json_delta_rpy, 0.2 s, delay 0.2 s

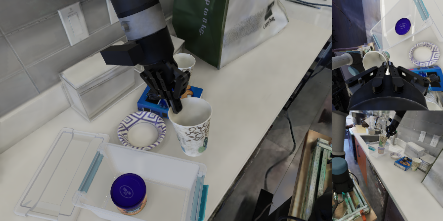R 438 242 254, -44 -3 -90, 89 6 -44, 7. Camera 223 471 607, 46 -44 -77, -69 -72 0

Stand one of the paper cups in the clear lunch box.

{"arm": {"position": {"x": -1.9, "y": 12.0, "z": -0.3}, "rotation": {"roll": 0.0, "pitch": 0.1, "yaw": 0.5}}}
